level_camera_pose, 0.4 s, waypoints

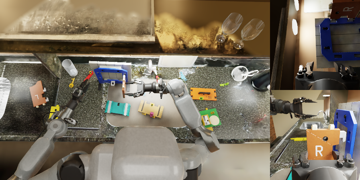R -45 1059 381, -97 26 4, 4 0 100, 68. L -251 952 378, 46 5 88, -6 100 -3, 58. Camera 1217, 1 94 33, 100 -1 0
R489765345403526504504500600068 L437738345546505588494600497058

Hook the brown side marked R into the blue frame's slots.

R489765347404527503503500600055 L437738345546505588494600497059
